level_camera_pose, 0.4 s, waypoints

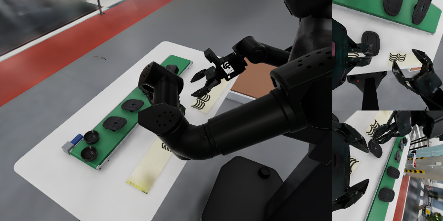R 109 712 830, -77 64 4, 6 0 100, 96. L 68 734 705, 43 85 29, 84 -26 -48, 4. Camera 799, 0 72 70, 100 0 0
R527678458423564504506500600096 L517684426543585529584474452004

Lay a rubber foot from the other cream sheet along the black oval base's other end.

R525679455424565507509500600096 L517685426543585529584474451000
